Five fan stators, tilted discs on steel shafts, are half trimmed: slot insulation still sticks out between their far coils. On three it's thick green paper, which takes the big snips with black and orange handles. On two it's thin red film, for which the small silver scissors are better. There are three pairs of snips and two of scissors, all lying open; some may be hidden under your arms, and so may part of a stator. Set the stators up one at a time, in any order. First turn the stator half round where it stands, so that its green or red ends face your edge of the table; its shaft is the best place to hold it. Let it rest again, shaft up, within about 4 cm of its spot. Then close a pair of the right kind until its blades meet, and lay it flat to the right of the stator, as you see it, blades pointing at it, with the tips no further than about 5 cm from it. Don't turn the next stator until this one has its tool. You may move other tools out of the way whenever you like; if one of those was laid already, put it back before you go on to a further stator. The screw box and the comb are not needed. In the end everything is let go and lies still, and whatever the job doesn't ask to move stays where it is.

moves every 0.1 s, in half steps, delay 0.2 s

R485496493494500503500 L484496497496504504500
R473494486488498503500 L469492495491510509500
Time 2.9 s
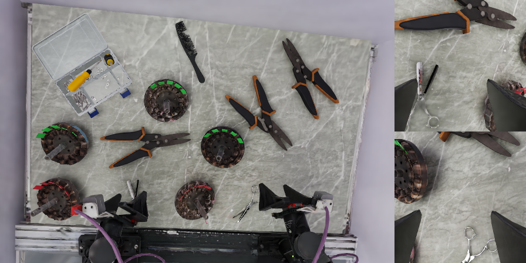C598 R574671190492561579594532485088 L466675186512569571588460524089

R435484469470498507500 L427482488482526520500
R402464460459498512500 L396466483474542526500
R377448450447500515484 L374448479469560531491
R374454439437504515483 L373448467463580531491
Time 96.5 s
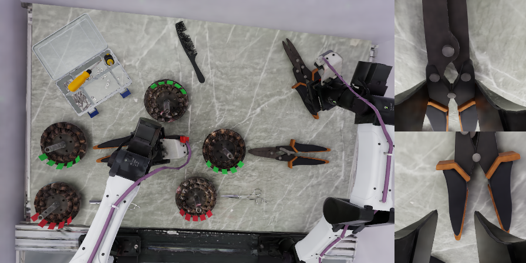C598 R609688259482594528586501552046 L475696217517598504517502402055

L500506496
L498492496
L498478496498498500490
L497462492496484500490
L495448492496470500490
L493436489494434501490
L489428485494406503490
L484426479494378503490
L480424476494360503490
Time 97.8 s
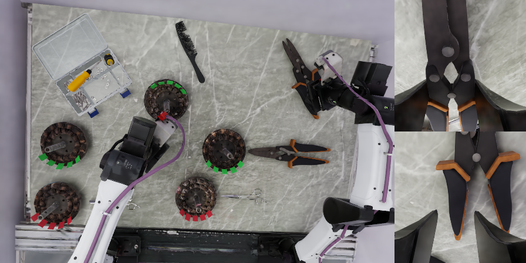C598 R609688259482594528586501552046 L472688213507600507586498449055

L488488501498346504490
L490498503498342504490
L488508503501342506490
L488516499501342506490
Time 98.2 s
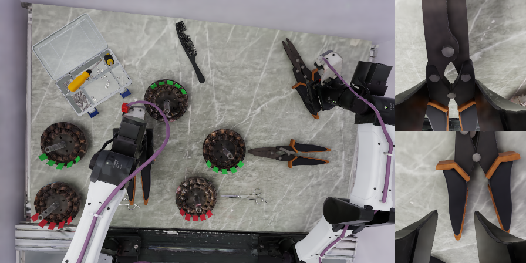C598 R609688259482594528586501552046 L470687214497600508596501526055

L487526493501346506490
L485530493503350508490
L486528497507368507490
L486526501509384507490
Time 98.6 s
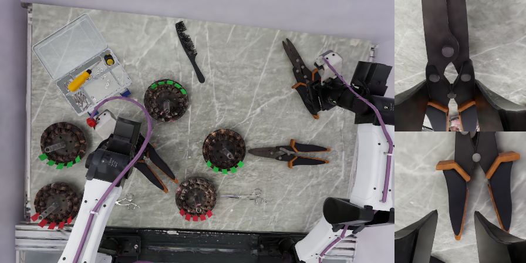C598 R609688259482594528586501552046 L468691214488599504563505578055

L488532501508412505490
L490538503506434503490
L494538501504460500490
L496536500502476500490
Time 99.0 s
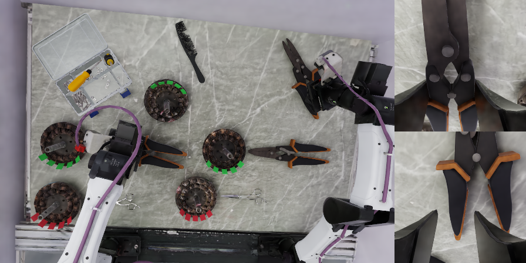C598 R609688259482594528586501552046 L467695214482598501520503598055

L498528498500488498490
L498522498500492498490
L498516496
L497514494
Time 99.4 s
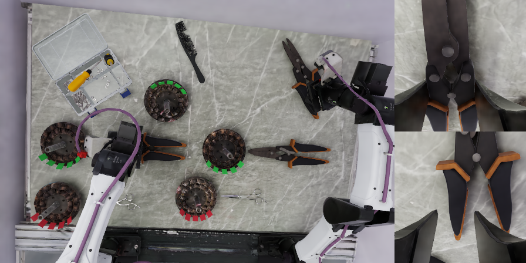C598 R609688259482594528586501552046 L466700215481598501512502599055

L497510492
L497508492
L497506490
L497506490
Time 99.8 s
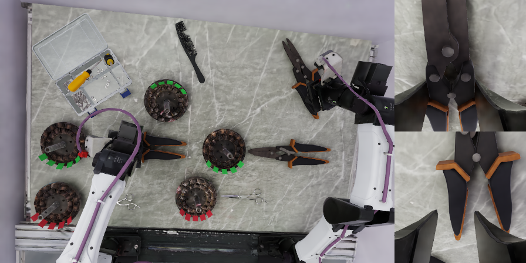C598 R609688259482594528586501552046 L466701215481598501511501599055

L497506490
L497504490
L499504492
L502502496
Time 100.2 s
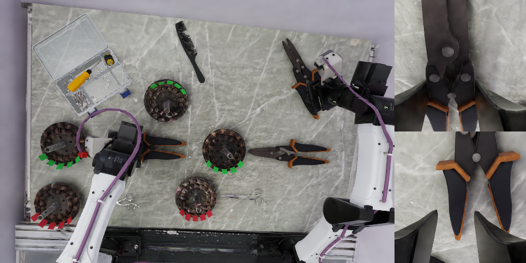C598 R609688259482594528586501552046 L466701215481598501510501599055

hold
hold
L502500498498500498521
L502500498498500498521
